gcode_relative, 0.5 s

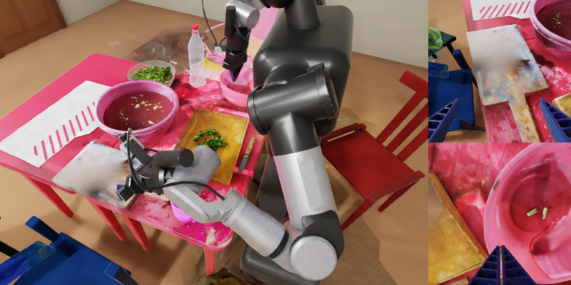R 249 -282 157, 9 -3 -100, -36 -93 -1, 5. L 349 332 204, 80 -18 -57, -24 -97 -3, 103. Camera -8 623 793, 24 -62 -75, -93 -37 1

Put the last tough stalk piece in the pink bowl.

T1 G91 G1 X-3.9 Y-83.1 Z-60.0 A-0.3 B-1.0 C0.2 S2.1
